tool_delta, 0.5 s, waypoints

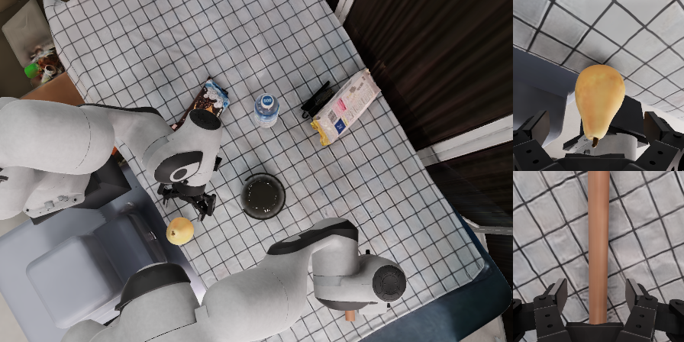R 252 1257 -124, -1 100 0, -100 -1 -4, 55. L -185 1240 19, -25 78 -57, 92 0 -39, 85. Camera 1347, 0 100 10, 100 0 0

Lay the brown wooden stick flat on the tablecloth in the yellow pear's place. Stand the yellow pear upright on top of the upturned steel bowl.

R500501561501500500460 L500503567499501500499
